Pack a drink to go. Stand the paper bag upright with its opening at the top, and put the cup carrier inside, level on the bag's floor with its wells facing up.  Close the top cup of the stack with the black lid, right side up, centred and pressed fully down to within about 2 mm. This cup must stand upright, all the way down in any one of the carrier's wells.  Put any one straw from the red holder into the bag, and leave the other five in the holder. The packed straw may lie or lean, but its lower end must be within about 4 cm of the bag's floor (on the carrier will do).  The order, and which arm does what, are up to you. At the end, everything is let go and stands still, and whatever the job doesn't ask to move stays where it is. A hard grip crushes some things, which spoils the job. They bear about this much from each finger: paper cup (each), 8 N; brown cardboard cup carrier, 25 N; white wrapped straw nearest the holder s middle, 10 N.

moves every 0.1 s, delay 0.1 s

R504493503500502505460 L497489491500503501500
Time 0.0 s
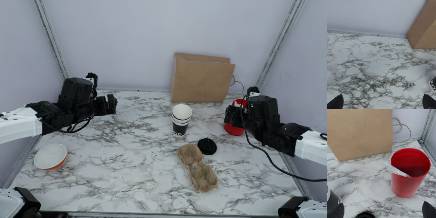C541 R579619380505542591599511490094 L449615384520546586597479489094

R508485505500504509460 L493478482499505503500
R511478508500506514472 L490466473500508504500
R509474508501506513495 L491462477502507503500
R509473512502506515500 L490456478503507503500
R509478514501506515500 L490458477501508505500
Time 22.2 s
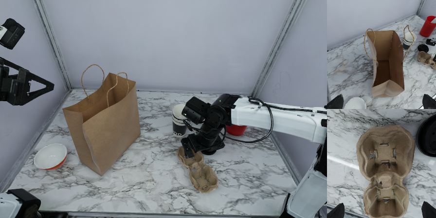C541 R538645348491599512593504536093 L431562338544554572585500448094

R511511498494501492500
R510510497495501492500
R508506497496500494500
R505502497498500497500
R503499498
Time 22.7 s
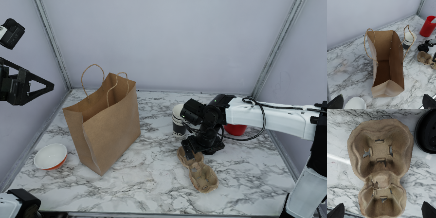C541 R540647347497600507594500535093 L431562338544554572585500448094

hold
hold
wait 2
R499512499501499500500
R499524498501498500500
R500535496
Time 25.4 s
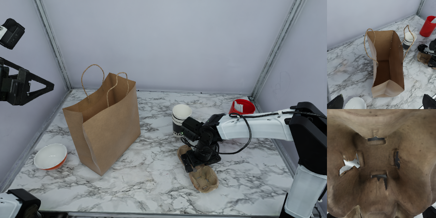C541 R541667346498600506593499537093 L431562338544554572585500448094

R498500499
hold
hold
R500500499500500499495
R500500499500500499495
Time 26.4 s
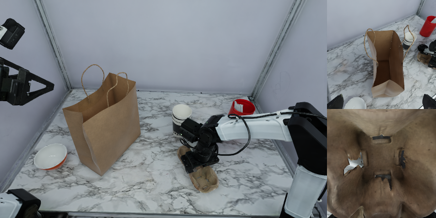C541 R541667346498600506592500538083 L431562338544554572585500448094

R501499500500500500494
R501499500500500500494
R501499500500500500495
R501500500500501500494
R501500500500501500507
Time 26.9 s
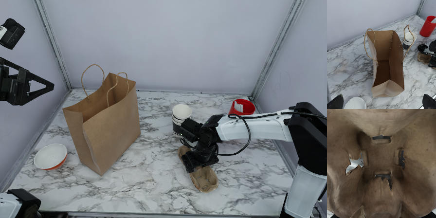C541 R541667346498600506592500538079 L431562338544554572585500448094

hold
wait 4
R498491499500502500500
R495482499500503500500
R483480497500509500500
R472479495501515501500
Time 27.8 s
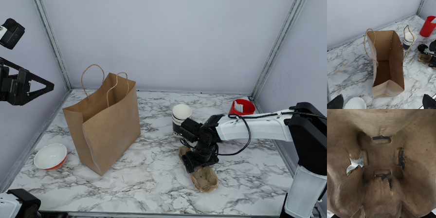C541 R540665345498600506593499537079 L431562338544554572585500448094

R462485493501522501500
R461493490500527499500
R461497491500530499500
R461496493501531499500
R474494497502525499500
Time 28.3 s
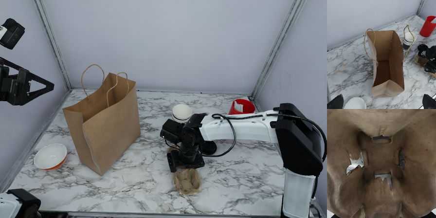C541 R523663341499600505599501515079 L431562338544554572585500448094

R478494498502524499500
R482494498502522498500
R480495499502520498500
R481498498502517499500
R487500499502514499500
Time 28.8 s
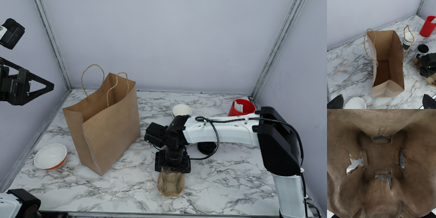C541 R513664339500600505600500493079 L431562338544554572585500448094

R492501500502512499500
R493499502502510499500
R495500503502507499500
R496501504503505499500
R498502504503504499500
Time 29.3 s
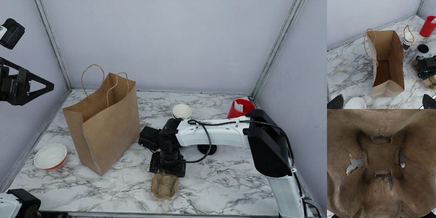C541 R511666338502600505599499484079 L431562338544554572585500448094

R497503504503503500500
R497502504503503500500
R497501504503503500500
R498501504502502500500
R498501504502502500500
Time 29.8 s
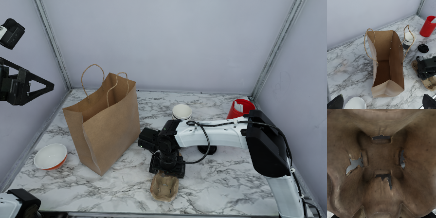C541 R511667338502600505598498482079 L431562338544554572585500448094

R498501504
R498501504
R498500504
R498500504
R499500504
R499500503
R500500503
R500500502
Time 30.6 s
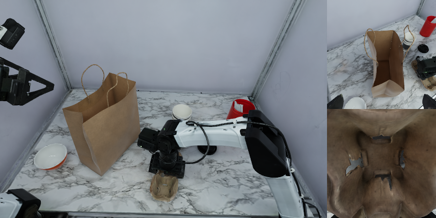C541 R511667338503600506598498481079 L431562338544554572585500448094

hold
hold
hold
R500500501501500500515
R500500501501500500515
R500499500500500500510
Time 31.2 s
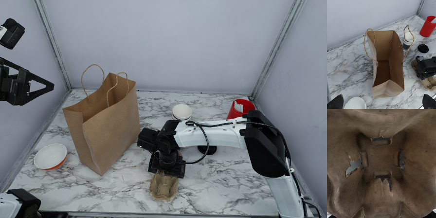C541 R511668339503600508598498481093 L431562338544554572585500448094

R499496498
R499488497 L514506499496499501476
R499480497 L527513499492499502476
R500473497 L539519499489499503485
R501475497 L525517505490493504500
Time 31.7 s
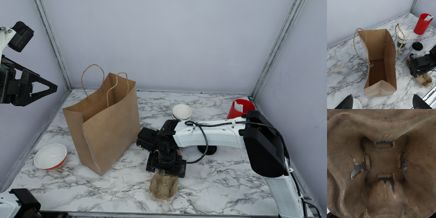C541 R510666340503600508598499481093 L441565335550559564580498440071

R505472497499498500500 L519516507492488504500
R508467498500498501500 L519514503494488504500
R510460499501497501500 L526514496494490503500
R508461500502497502500 L519510497496491502500
R518464509505494503500 L519513500495490503500
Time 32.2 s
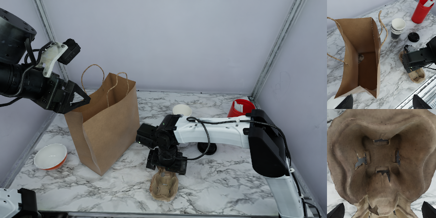C541 R511660339504600508598498481093 L455573336542569558583496444071

R529471516507491502500 L520515499495490504500
R540477521509489501500 L527517496495491505500
R534482522508491501500 L522515495496493504500
R533488525508491502500 L520517497495492505500
R531493525509489502500 L519518498495491504500
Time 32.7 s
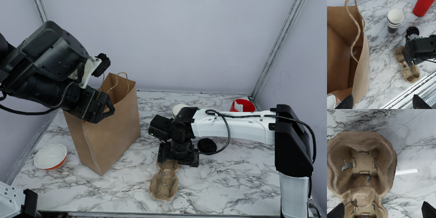C541 R521653344503599516599499488093 L467580335535576555586496450071

R539497526509489501500 L525521496494492505500
R531494523508490502500 L520520496495494505500
R528491525509490503500 L519521497495494506500
R528492526510489504500 L518521497494493505500
R535495527510488503500 L524525496493494505500
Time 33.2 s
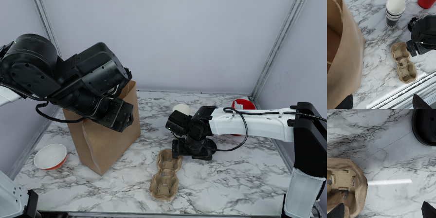C541 R534655351502597523600499497093 L478589334528582550590496456071

R529493523509490503500 L519523496494495505500
R527492525510490503500 L519526496492495506500
R527493525511489503500 L520526496492495504500
R535496527511488502500 L524530496490495504500
R529494524510490502500 L518527495491496505500
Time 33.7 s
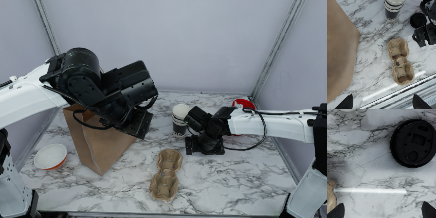C541 R548656359499595530600499505093 L487600335520588544593498462071

R524497527511488502500 L519528496491496504500
R521503527512486502500 L519527497491496502500
R525509529513485502500 L521532498490495503500
R520506526511488502500 L518526498492496502500
R506497519510490504500 L518529501491495502500
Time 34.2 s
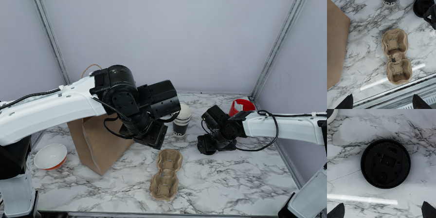C541 R561661367498593538599496514093 L496613334513593534594499466071

R494490513508491505500 L516530502491495502500
R492491506506493505500 L517534504490494503500
R495492503504495504500 L514529503492495503500
R497494501503496504500 L513532502491495503500
R497494500502497504500 L511532501491495503500
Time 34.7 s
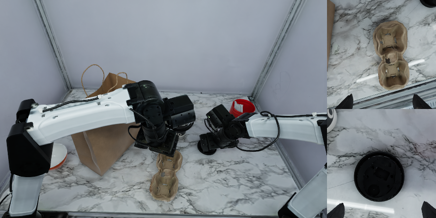C541 R560660370495590543598497519093 L503626335508597524596499471071

R498494500502497503500 L512535502490494503500
R498496501501498502500 L510531503492494503500
L507528502492495503500
R501502500 L504522500493496502500
R502502500 L503518500494496502500
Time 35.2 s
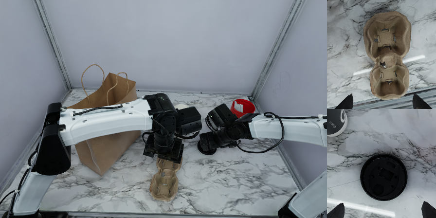C541 R559658370490589544598500522093 L508638336504599515597499476071

R501502500 L501517500494496502500
L500517499495496503500
L499514499496497503500
L498512499496497503500
L497511499496498504500
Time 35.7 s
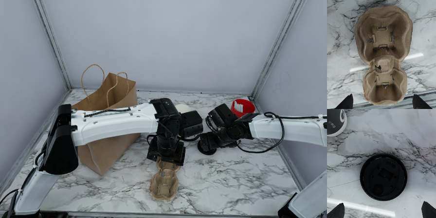C541 R559658370491589544598500522093 L510644336504599510598498478071

L496511500496498504500
L496510500497498504500
L495507500497498504500
L495504500498498503500
L495502499498498503500
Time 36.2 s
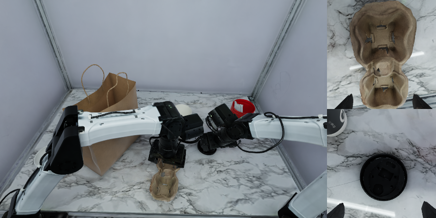C541 R559658370491589544598500522093 L510647336503600508598499479071

L494501499499498503500
L494501499499498503500
L494500499499499503500
L494500500499499503500
L495500500
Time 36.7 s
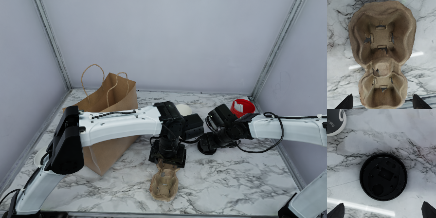C541 R559658370491590544598499522093 L511647337503600507598499480071

L495501499
L495501499
L497500499
L498500499
hold
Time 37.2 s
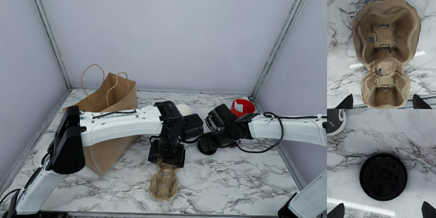C541 R559658370491590544598499522093 L509648337501600507598501481071

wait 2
L502513500
L503525500
L503526500
L504530500500501499500
L507527501
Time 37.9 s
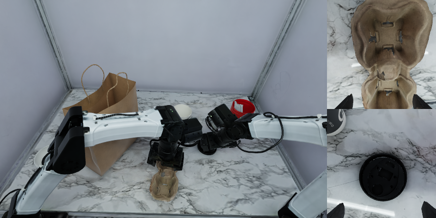C541 R559658370491589544598499522093 L509653336499600506598502481071

L506525501
L506522500
L506521500
L504521499
L503518499
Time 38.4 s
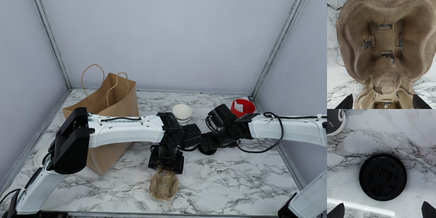C541 R559658370491589544598499522093 L510659337500600506598501481071

L502517498
L502516498
L501517498
L501518498
L501515498
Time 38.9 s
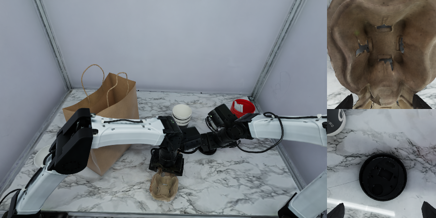C541 R559658370491589544598499522093 L510663337501600507598501481071

L501512498
L500509497
L499508497
L499508497
L499508497
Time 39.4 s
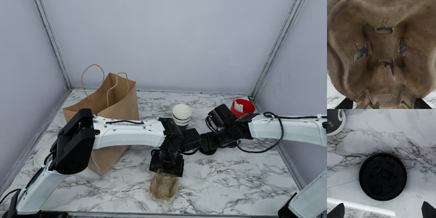C541 R559658370491590544598499522093 L510664337501600507598501481071

L500506497
L500504498
L500502498
L500501498
L499501498
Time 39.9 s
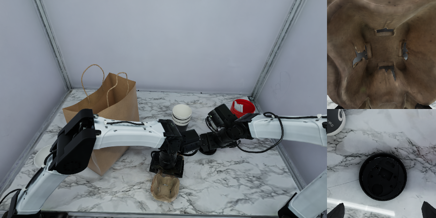C541 R559658370491590544598499522093 L511666337502600507598500481071

L499501498
L499500498
hold
L499499499
L499498500
L499498499500501501495
L499498499500501501495
L499498499500501501494
L498498500500500501494
L498498500500500501495
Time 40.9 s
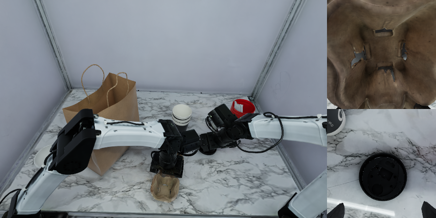C541 R559658370491590544598499522093 L511666337502600507598499481067

L498498500500500501507
L498498500
L498498500
L498498500
L498498500
L499498500
hold
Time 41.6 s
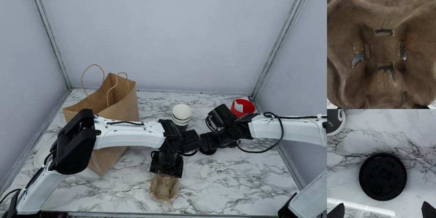C541 R559658370491590544598499522093 L510666337501600506598500481067

L501498501
L503499502
L504499502
L505499502
L505499502
L504499503
L504499503
L504499502
L504499502
L504499502
L502500502
hold
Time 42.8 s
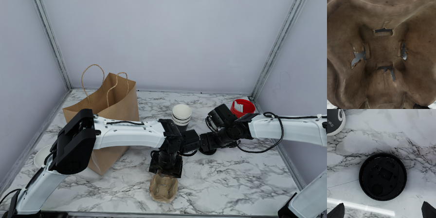C541 R559658370491590544598499522093 L510665337500600506598501481067

hold
hold
hold
hold
L499500499500501501514
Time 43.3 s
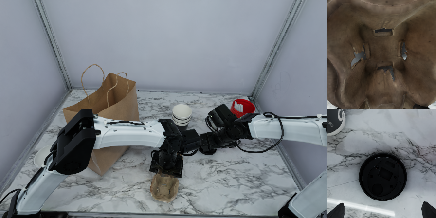C541 R559658370491590544598499522093 L510665337501600507598500481067

L499500499500501501508
hold
hold
hold
hold
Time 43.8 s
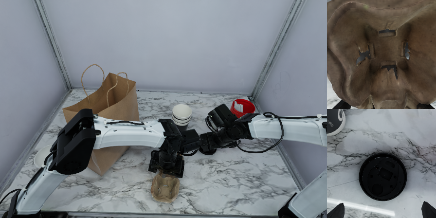C541 R559658370491590544598499522093 L510665337501600507598501480075

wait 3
L500497500
L500494500
L499494500
L498496499
L496498499499499501495
L496499498499499501495
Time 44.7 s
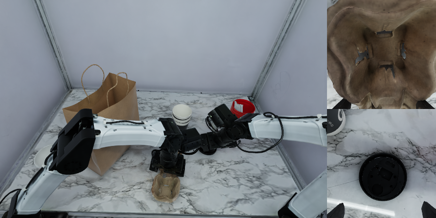C541 R559658370491590544598499522093 L511664338502600507598500480073

L496499498499500501494
L497499498499500501494
L496499498499500501494
L496498498499500501495
L497499498499500501495
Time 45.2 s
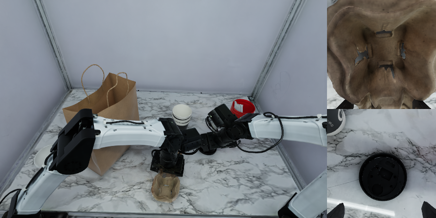C541 R559658370491590544598499522093 L511664338502600507598500480068

L497499498499500501507
L497499498
L497499498
L497499498
L497499498
L497499498
L497499498
L497499498
L497499498
L498499498
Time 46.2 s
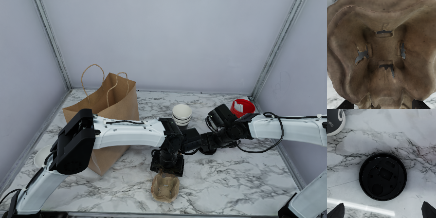C541 R559658370491590544598499522093 L511664337501600507598501480068

hold
hold
hold
L502500501
L502500501
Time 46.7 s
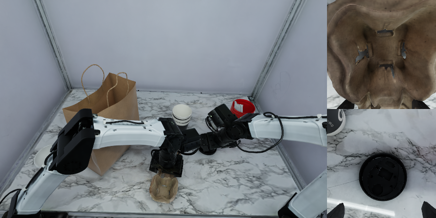C541 R559658370491590544598499522093 L510664337500600506598501480067

L502499501
L502500501
L502500501
L502500501
L502500501
L502500500
L502500500
L502500500
L502500501
L502499501
L502499501
L503499501501500499507
L503499501
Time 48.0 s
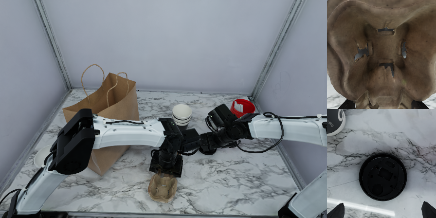C541 R559658370491590544598499522093 L510664337500600506598501480064

L503499501
L502499502501499499507
L501499502
L501499501
L500499501501500500507
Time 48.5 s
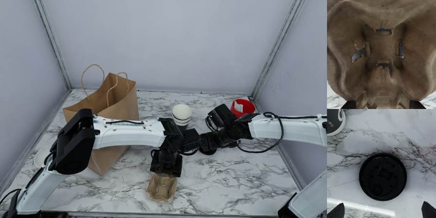C541 R559658370491590544598499522093 L510664337500600506598501480060

hold
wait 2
L500487501
L500476501
L499456501504501498500
L498440501509503496500
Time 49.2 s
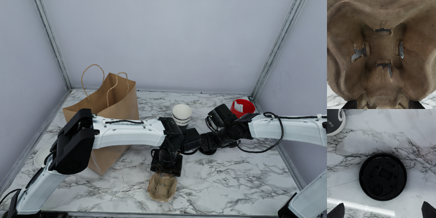C541 R559658370491590544598499522093 L511661337501600506598500480059

L492426500513504495500
L488417499516506494500
L486416499518506494500
L482419500518506495500
L480423499519506496500
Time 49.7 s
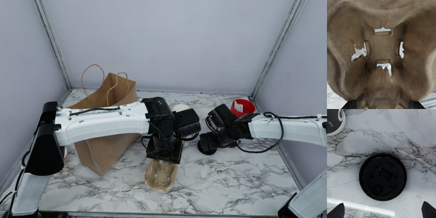C541 R559658370491590544598499522093 L508632336512597523597494475059

L479425498520507496500
L477426496520507496500
L476424495521508496500
L474424496522507495500
L472426497522507495500
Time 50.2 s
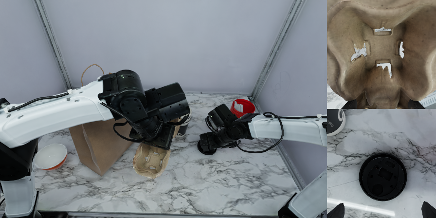C541 R559658370491590544598499522093 L500604333524588542593491465059

L468428500522507495500
L465429503522507495500
L460431507522506495500
L457434510522505495500
L453439516521504495500
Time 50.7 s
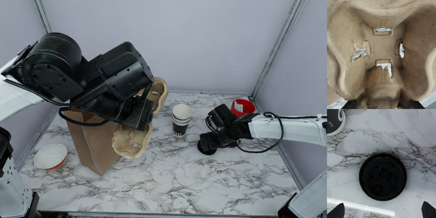C541 R559658370491590544598499522093 L487578332537572558589491455059

L451443521520503496500
L455455524518502497500
L461465529516500498500
L469474529514500499500
L486484523510501501500
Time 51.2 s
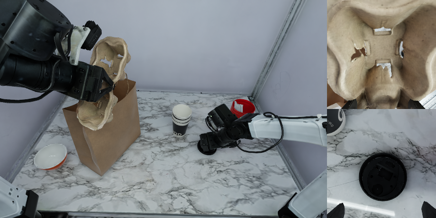C541 R559658370491590544598499522093 L465560338542557571588493453059

L491488525510502500500
L493491528510503499500
L488491533510502498500
L493486527510503496500
L502485526510505495500
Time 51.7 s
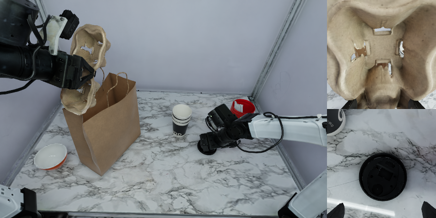C541 R559658370491590544598499522093 L453558347538550577590499457059

L511491526509506496500
L513496529508505497500
L514496527507505497500
L513492523507505496500
L511490520507505495500
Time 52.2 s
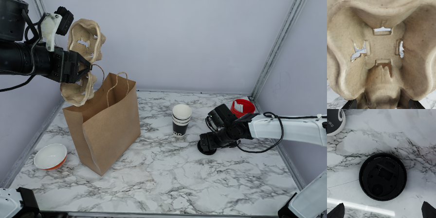C541 R559658370491590544598499522093 L451559354540546579589500455059

L510490518507504496500
L510491517506504496500
L510491517506504496500
L509493518506503497500
L509493515505503497500
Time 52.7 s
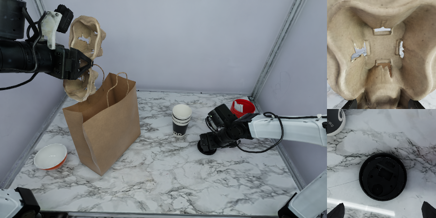C541 R559658370491590544598499522093 L451559358542543580589500454059

L510492512505503497500
L510491510504503497500
L509492510504502497500
L508493510503502498500
L508493510503502498500
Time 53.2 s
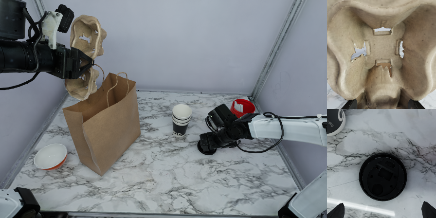C541 R559658370491590544598499522093 L451558359543541581588500453059

L508495509503501498500
L508497507
L506500506
L504502503
L502503501
